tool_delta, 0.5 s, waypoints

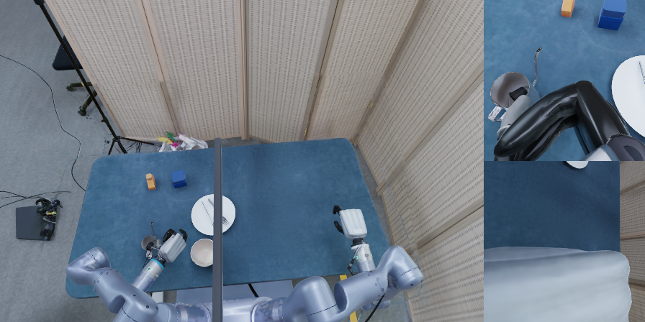R 349 1068 448, -49 75 43, -13 -56 82, 25, tips -13 100 106, -31 124 131, -29 79 78, -42 81 65, -57 77 56. L -300 1169 414, -34 72 60, 87 0 49, 80, tips 15 75 130, 29 144 144, 31 72 91, 42 74 73, 59 72 66. Camera 1301, -1 83 55, 100 1 0

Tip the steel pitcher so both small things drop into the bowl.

R500500500500500500505t500500499 L481408525503523497507t500500500i500500500
